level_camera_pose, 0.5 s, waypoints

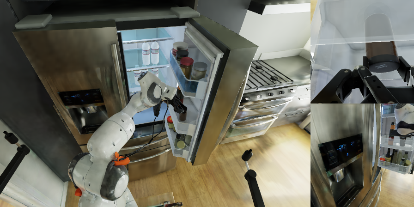R 170 675 680, 69 72 4, -5 0 100, 48. Camera 1097, 0 68 73, 100 0 0
R543669420569572504495500600048

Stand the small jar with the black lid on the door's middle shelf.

R543673422566575502498499600009
